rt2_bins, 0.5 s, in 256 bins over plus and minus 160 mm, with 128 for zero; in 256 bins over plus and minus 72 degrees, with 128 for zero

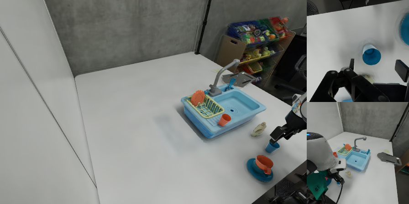R 361 -141 88, 0 0 -100, 19 98 0, 78. Camera 285 537 640, 66 -36 -66, -47 -88 2

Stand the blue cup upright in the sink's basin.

0 126 129 106 128 128 128 29
